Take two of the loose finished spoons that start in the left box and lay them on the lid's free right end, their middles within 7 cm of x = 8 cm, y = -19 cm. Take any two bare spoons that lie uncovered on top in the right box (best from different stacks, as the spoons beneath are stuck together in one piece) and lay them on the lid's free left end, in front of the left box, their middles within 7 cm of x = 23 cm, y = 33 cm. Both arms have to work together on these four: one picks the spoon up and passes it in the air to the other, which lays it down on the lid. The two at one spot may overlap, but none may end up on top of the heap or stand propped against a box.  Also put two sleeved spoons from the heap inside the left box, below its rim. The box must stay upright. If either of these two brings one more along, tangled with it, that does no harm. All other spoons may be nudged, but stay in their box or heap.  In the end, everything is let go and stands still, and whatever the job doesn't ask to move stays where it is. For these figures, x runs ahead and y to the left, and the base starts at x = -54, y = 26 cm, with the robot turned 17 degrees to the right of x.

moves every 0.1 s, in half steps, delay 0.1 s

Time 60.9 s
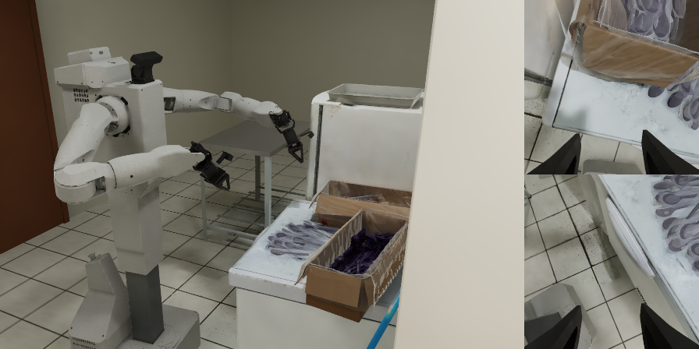C520 R465673679544578545565507424046e354640589 L546675756541589480487484402047e457630852 E500529

R523460486473488507500e566336484
R523458480476490504500e556352485
R524456477478492503500e545366489
R522460476481494500500e537384490
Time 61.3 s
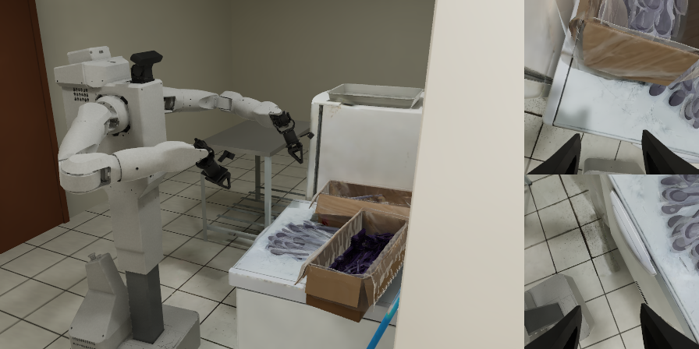C520 R465673680540581543568506427046e359631588 L546675756541589480487484402047e457630852 E500529

R519462475484496501500e527400493
R516466478487498500500e519420494
R516468480491500497500e513438496 L499496498
R515470482494500496500e506456498 L499496498
